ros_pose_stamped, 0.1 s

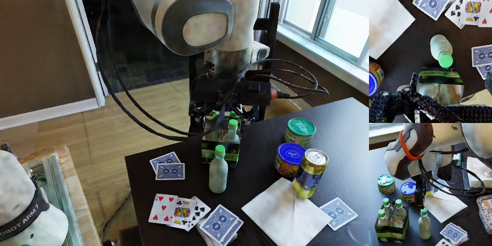R 454 -61 222, -1 0 -100, -77 63 0, 87. Camera 162 -404 625, 37 66 -65, 85 -52 -4
pose: {position: {x: 0.4535, y: -0.0612, z: 0.2219}, orientation: {x: 0.427, y: -0.904, z: -0.002, w: 0.002}}
gripper: {position: 0.0872}

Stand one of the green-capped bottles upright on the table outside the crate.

finished: true
